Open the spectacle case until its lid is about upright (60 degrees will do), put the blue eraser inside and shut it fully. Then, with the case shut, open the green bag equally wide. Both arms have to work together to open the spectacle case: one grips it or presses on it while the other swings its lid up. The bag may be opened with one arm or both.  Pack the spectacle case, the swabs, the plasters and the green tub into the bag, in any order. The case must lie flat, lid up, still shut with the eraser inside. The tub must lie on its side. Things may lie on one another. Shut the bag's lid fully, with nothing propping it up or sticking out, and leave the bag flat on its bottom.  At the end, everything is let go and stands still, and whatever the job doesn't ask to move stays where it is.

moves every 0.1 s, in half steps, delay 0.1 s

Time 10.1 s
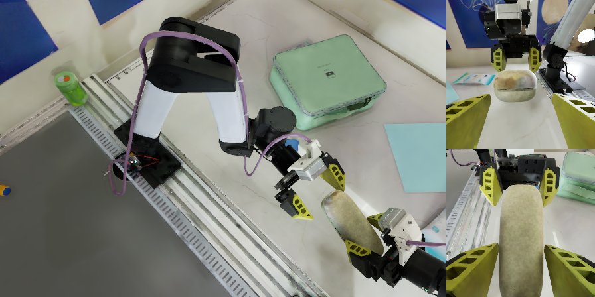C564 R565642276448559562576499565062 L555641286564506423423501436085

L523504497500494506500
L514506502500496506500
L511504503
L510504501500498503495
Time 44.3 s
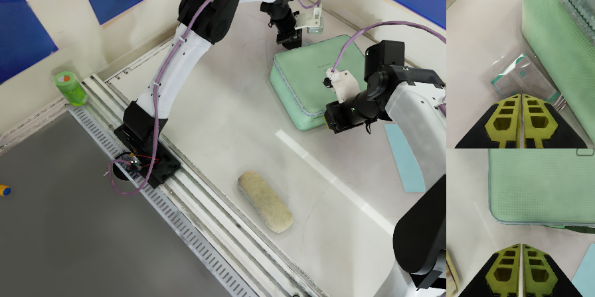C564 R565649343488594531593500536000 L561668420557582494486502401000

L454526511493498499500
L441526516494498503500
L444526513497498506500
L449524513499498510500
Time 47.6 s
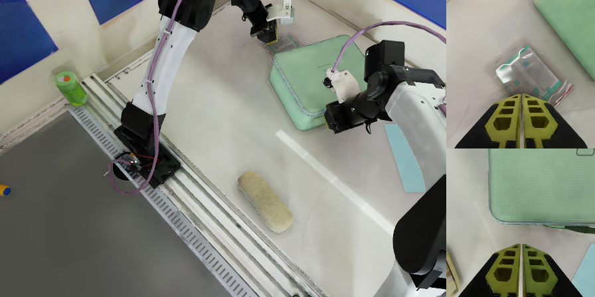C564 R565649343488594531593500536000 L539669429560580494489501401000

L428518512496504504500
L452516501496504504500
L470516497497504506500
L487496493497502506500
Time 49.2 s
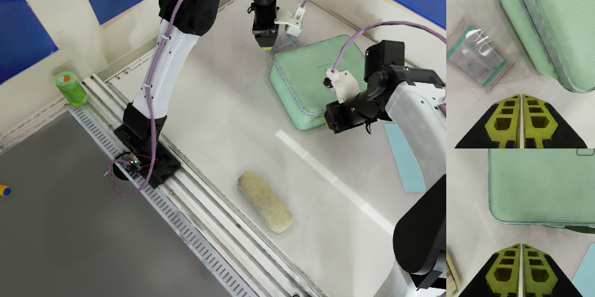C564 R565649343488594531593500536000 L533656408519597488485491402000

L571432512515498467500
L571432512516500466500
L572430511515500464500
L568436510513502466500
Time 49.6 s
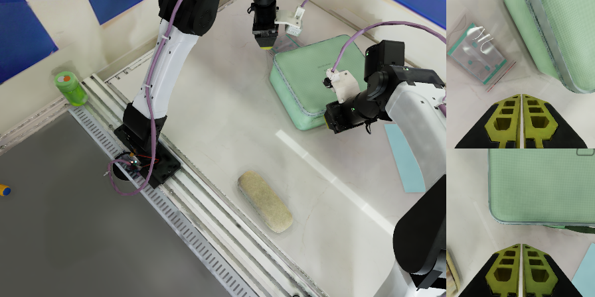C564 R565649343488594531593500536000 L535654409521597491486494401000

L557450507508502472500
L544470506504502479500
L527488506501500487500
L514498502500500494500
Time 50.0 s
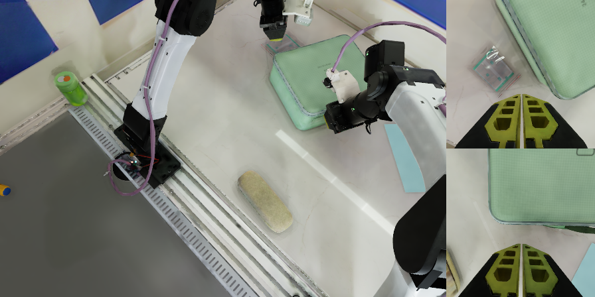C564 R565649343488594531593500536000 L541648410532595495486499401000

L506502500
hold
hold
L497504500
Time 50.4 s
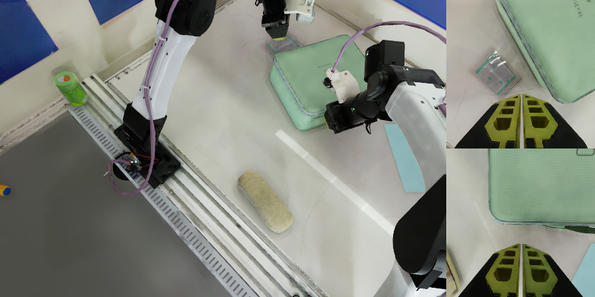C564 R565649343488594531593500536000 L542647410534594495486500401000

L497504500
L497506500
L497506500
L497506500
L497506500
L496506499
L496506499
R496508507 L501518490
R493516516497500500500 L507530484
R492524523496500499500 L509542476
R489528531496500499500 L508550472
R485522536497500497500 L507540479
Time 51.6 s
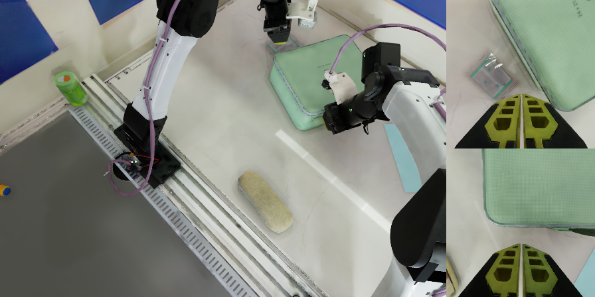C564 R565653344488595528593501536000 L544652406532594493484498401000

R484514537 L507530487
R484512537500502497500 L504516496
R485514536497502497500 L500514492
R491508527 L497512489
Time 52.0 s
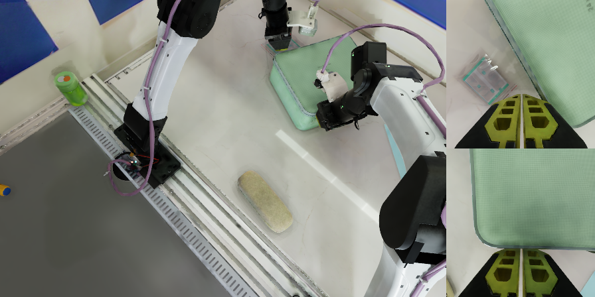C564 R563657348489596525593502536000 L545654406534594495486500401000

R492502520 L497512486
R491498521 L497512486
R491496521507500498500 L495512485
R491496521507500498500 L497510486
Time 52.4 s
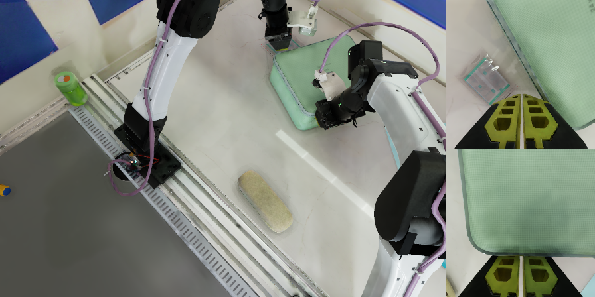C564 R564658348489597523593502536000 L545654406534594496486501401000

R491496521507500498500 L495510487
R491496521506500500500 L497510489
R491496521507500501500 L497510489
R492496520509500503500 L497510489
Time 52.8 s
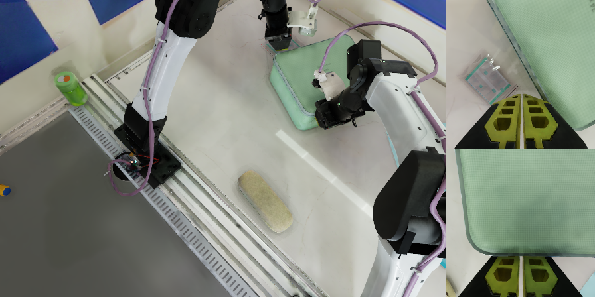C564 R564658348490597522594501535000 L545654406534594497486502401000

R491496521509500503500 L497510489
R492496520509500503500 L497510489
R492496520509498503500 L497510489
R492496520509498503500 L497510489494502503500
R492496520509498503500 L497510489494502503500
R492496520509498503500 L497510489494502503500
R493496519509498503500 L497510489494502503500
R493496519509498503500 L497510489494502503500
R493496519509498503500 L497510489494502503500
R492480520509498503500 L497510489494502503500
R492464520509498503500 L498510490494502503500
R492448523510498501500 L497510489494502503500
R489432526511498503500 L498510490494502503500
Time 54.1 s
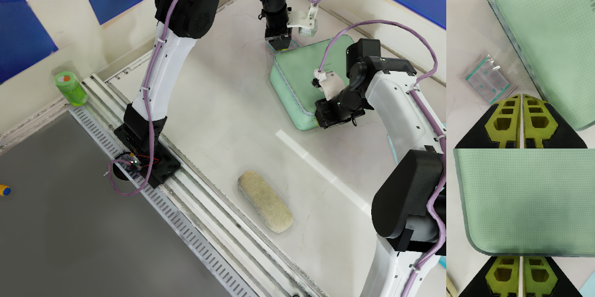C564 R564657348491597520594502535000 L545654407534594498487503401000

R487408534528500508500 L498510487493502502500
R485390541543500513500 L500510486493502502500
R480374553558500520500 L497510489492504500500
R475346567574500526500 L496510493492504500500
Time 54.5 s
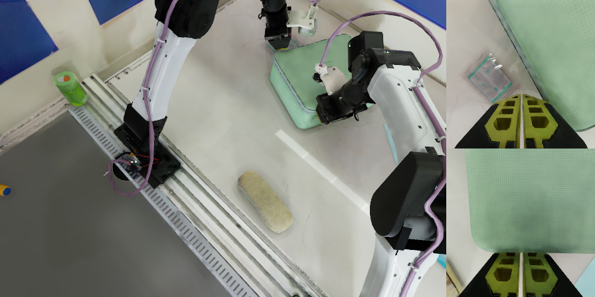C564 R563653349490597523594501535000 L544654407533594499487504401000

R470320584584498530500 L489510512492504500500
R469310600589498532500 L482508527489504500500
R462300621586496529500 L494518555486502489500
R459298633581496525500 L503530578481502476500
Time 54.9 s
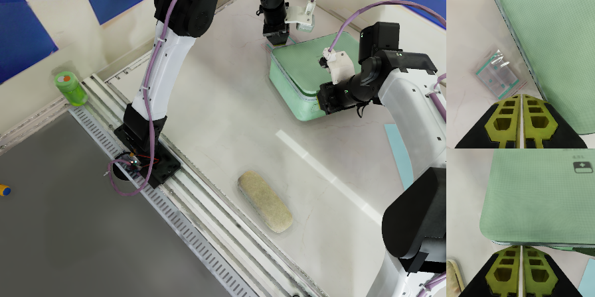C564 R559639358480586547594504533000 L543654414534594503489507401000

R458308640581496522500 L518550586479502461500
R458342631573496522500 L532562591482500447500
R463414617557498524500 L531568566489502456500
R469458617549500524500 L527558553499502466500
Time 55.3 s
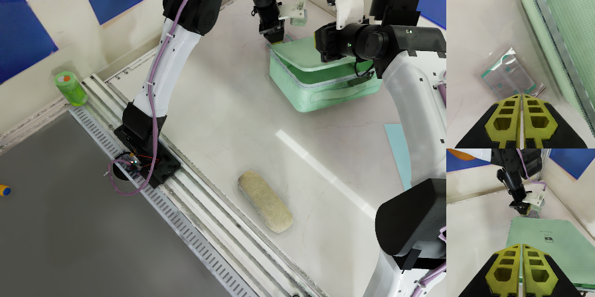C564 R550609381471555578593498536000 L545666422547588491492495400000

R472478620549502524500 L517538541506502476500
R472472622553504526500 L509532534507502481500
R479464607553504523500 L499532533505500489500
R485458591550504520500 L491532530506498494500
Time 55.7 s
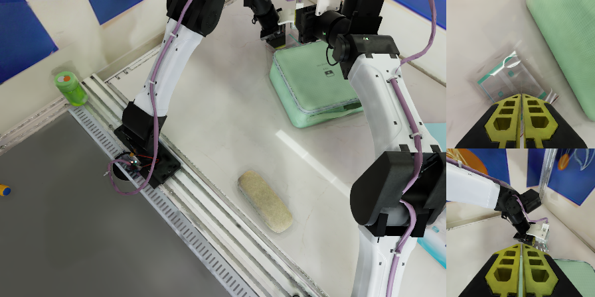C564 R541613401465532588593501536000 L549668423556583492489497401000

R500460561539504515500 L484532529
R512462542530504509500 L479532527
R522468521517506505500 L463532536
R526474508509506503500 L446534545
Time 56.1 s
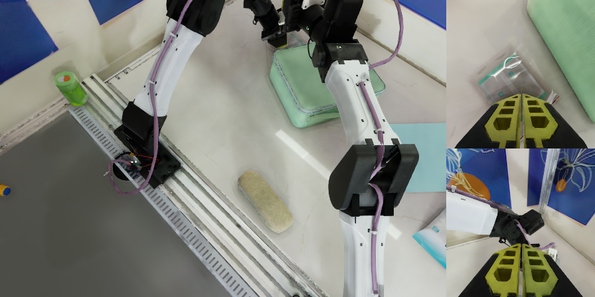C564 R538610410464513592593501536000 L550668423558581492489498401000

R531484491 L433534553
R533490479 L419534561500496506500
R540494461497504497500 L410534566500496506500
R547460445 L410534563500496506500
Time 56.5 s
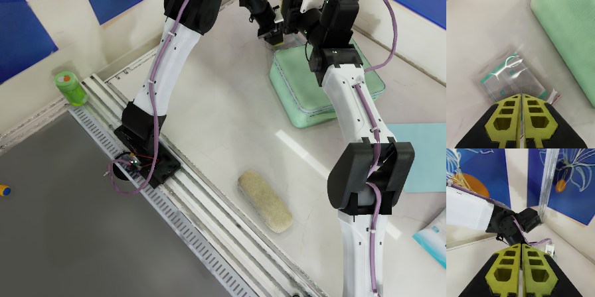C564 R538620409464518591593504536000 L546668428559580493489500401000

R532416417506502497500 L412534557499496507500
R514390398508500494500 L414534556497498509500
R493400371501498490500 L414534553497498509500
R475424355493496487500 L411534553497498509500
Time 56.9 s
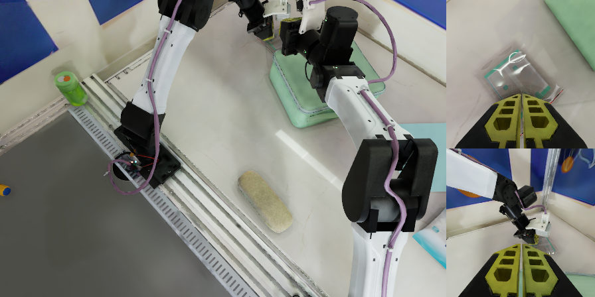C564 R536619393462525589592507538000 L538668434560580494489501401000

R463462338484494485500 L423534540495496509500
R463494330480494481500 L440534531495496509500
R480522326477496478540 L452534521495498509500
R497540326474498475540 L458534518496498507500
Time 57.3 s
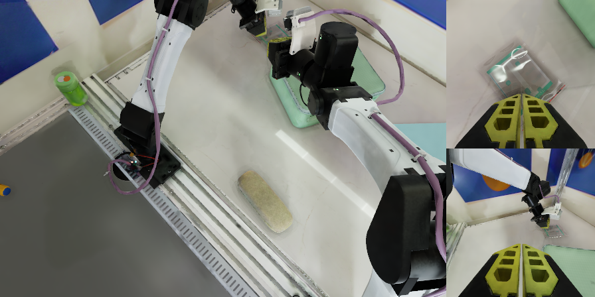C564 R524619370455533583589507545016 L535668436560580494489501401000

R507558327470498474540 L457514519496496507500
R510568327468498473540 L457496519495496509500
R510580330468496470536 L462478517493486513500
R511590329467494468516 L473458513492478517500
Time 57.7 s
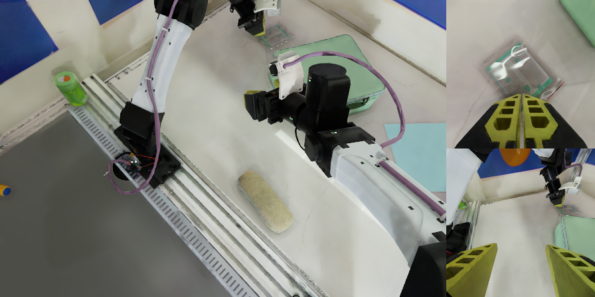C564 R519628345454548574587507549080 L532668437557582493489499401000

R517598328464492466500 L488452510492460523500
R523604328462490464500 L496446510494444530500
R531600334465490464500 L503442508497432530500
R538598338467490463500 L507428510502424530500
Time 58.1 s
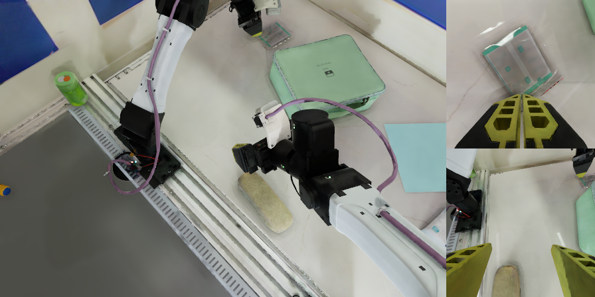C564 R516643320454564561583506556082 L531668435545589496509491401000

R545580363472492468500 L505424513508422524540
R548564386478494471500 L495422517510422521540
R546542422485498478500 L488426524512430514540
R543528447490500482500 L487430529514440508540
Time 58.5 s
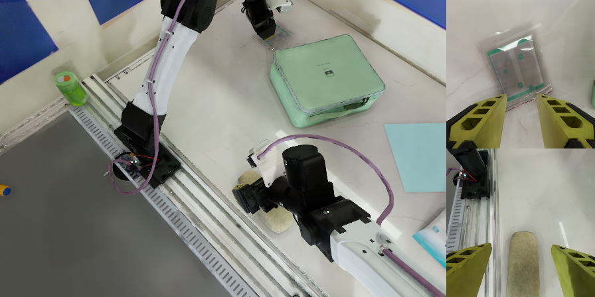C564 R517652305457574552580504560082 L535664433531595508540495409048

R537518464493502485500 L485438527513458504540
R537516467494502486500 L487440526514472500522
R537516467494502486500 L491442524514482497506
R537514467494502486500 L492442523513488495500
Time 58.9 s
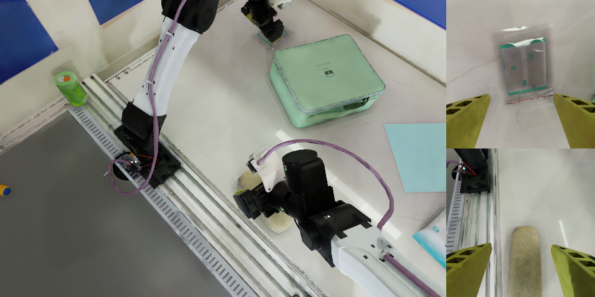C564 R517653304458575552580503560082 L534664433525596513553497415089

R532512472493502487500 L495442523514490494500
R524510481494502492500 L498440523514492494500
R518512487493502493500 L498446520513494495500
R513510493494502497500 L499464516510496496500
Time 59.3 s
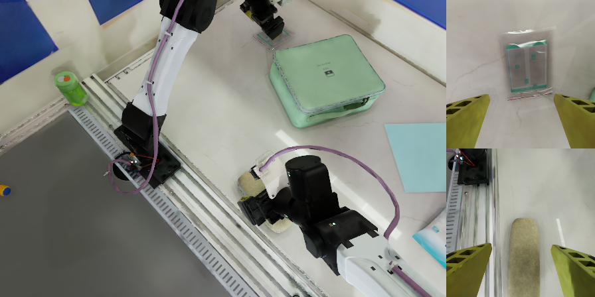C564 R520654300462577550580500560082 L533658435526595517556500417089

R506504497 L500486511
L500500506
L499504504
L500504503
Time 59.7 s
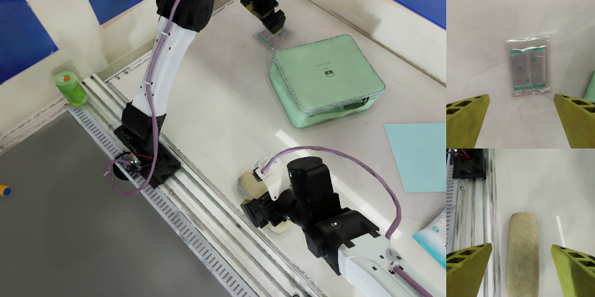C564 R521654300463579549580501560082 L533656435526595519556501417089

L500504503
L500504503
L500504503
L500504503
L500504503
L500504503
L500504503
R500478503 L500504503500500500495
R502458504 L500504503500500500495
R516428521496506496500 L500504503500500500493
R528404543493510493500 L500504503500500500493
R554406565484516485500 L500504503500500500493
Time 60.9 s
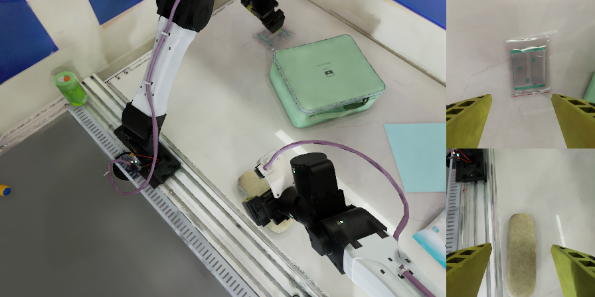C564 R523645304464578551582500557082 L533656435526595519556501417080

R574434567473518479500 L500504503500500500493
R596482564455520474495 L500504503500500500493
R607512555448518473495 L500504503500500500493
R617528551447518474493 L507502490499512501493
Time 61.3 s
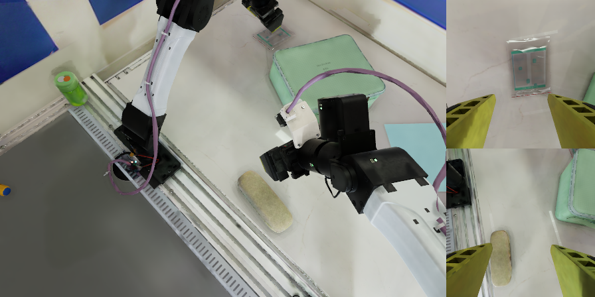C564 R536632321477585548589499546078 L533656435526594519557501418070

R621534546447516477493 L512500478497524503493
R623554545446516482493 L524496457497544503493
R621572544444514483493 L535492434494562503493
R590598539450510489493 L542488413493578502493
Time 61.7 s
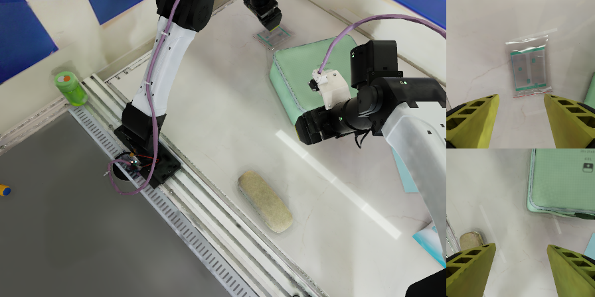C564 R557636335490594533594498533068 L534655435527594518547504412059

R559614534457504493493 L550480393492590500493
R519604521469498495493 L550476387492592500493
R496584518479496496493 L545468389491590497493
R486554517486496498493 L534466406491576495493
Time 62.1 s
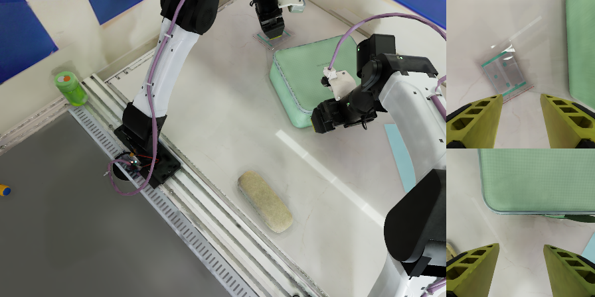C564 R565651342494598520596500529058 L540655423530595506509503400048

R484532526491494497493 L525468416493564493493
R479526527493494499493 L516480425491544495493
R476530522489496500493 L515488429493530496493
R476536516486496500493 L515496426491520497493
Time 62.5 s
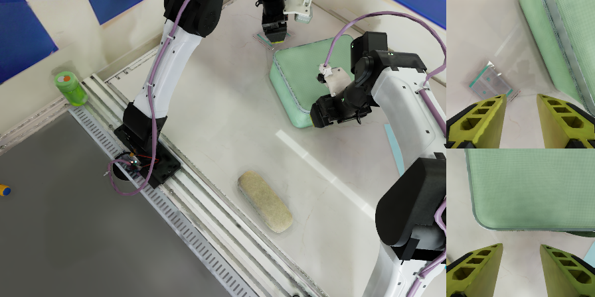C564 R564651348494597523595499530048 L543655417531595498487502401038

R475540515484498499493 L518496429493514496493
R476540511483498500493 L523490439496510493493
R475538509483498500493 L524486448498508490493
R478536506486498500493 L523484453497508492493
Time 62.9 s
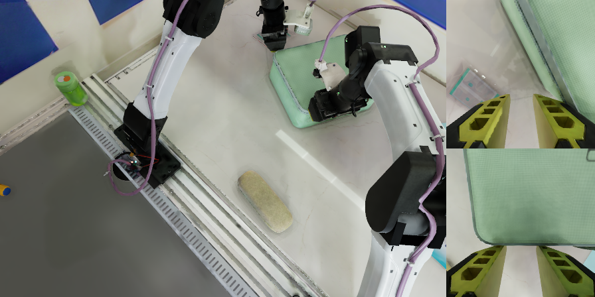C564 R563653351494598519595500531038 L542658411530595496484501401027

R480536506492500500493 L523484456496508493493
R482536508494500500493 L522484457494506494493
R482534508494500500493 L519484457493506496493
R482534508494500500493 L517482459491506495493
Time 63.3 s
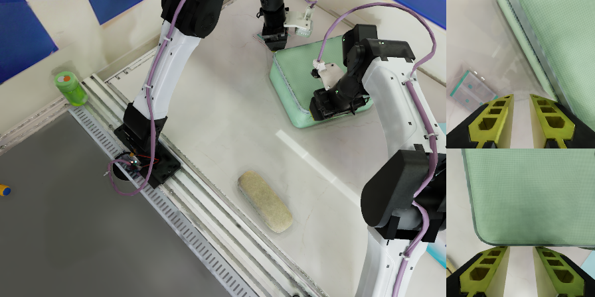C564 R563653350495598517595500531028 L543658411531595497483502402016

R483534509496500502493 L515482461491506495493
R486532509496500502493 L513482463493504496495
R488526510499500501493 L513482469494504494495
R488520513501498501493 L513482471494504494495
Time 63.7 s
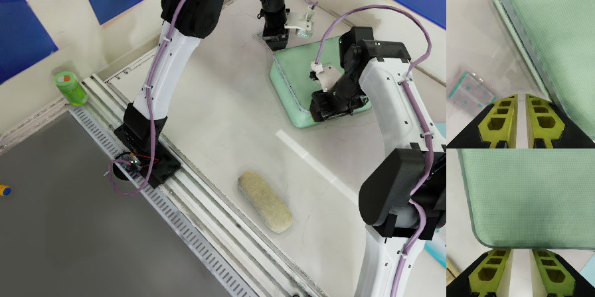C564 R562655349495599514595500531017 L544658409531595497483502402004

R489516514503498500493 L514486477493504496500
R489512517504498501494 L509490481493502496500
R488510519506498503495 L508496483493502496500
R489510520506498503495 L507496484493504496500
